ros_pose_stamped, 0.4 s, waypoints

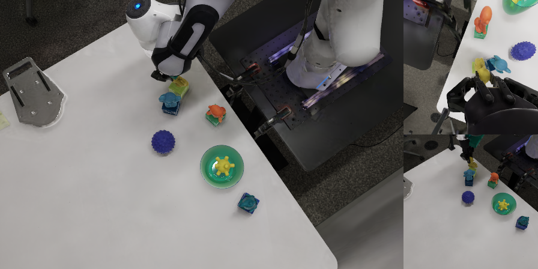R 389 -240 158, -8 19 -98, 93 36 0, 33. Camera 548 164 1212, -11 -16 -98, -83 56 0
pose: {position: {x: 0.3894, y: -0.2396, z: 0.1582}, orientation: {x: -0.562, y: -0.821, z: -0.057, w: 0.087}}
gripper: {position: 0.0335}

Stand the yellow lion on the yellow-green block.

pose: {position: {x: 0.3857, y: -0.2402, z: 0.1446}, orientation: {x: -0.588, y: -0.802, z: -0.059, w: 0.084}}
gripper: {position: 0.0000}
